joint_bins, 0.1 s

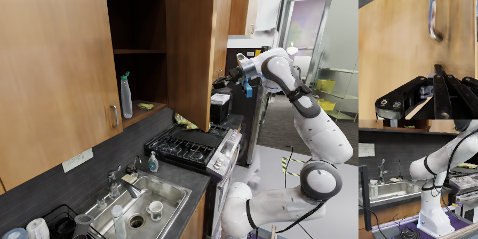R joints 5 -62 -28 -105 13 99 -41, 230 -184 710, 84 31 -45, -36 93 -4, 0. Camera -61 615 877, 46 -81 -36, -87 -49 0

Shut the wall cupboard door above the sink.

125 131 138 122 130 140 135 0
